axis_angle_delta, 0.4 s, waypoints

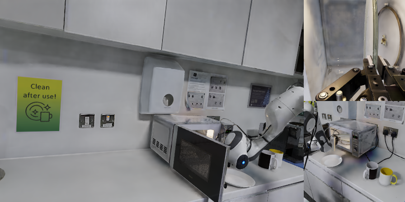R 698 174 115, 99 -7 -14, -14 2 -99, 12. Camera -121 975 474, 86 -50 -10, -49 -87 11

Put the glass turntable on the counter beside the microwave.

position: -6.2 0.2 2.6; rotation: -0.31 -0.83 -0.46 1.1; gripper: 0.0
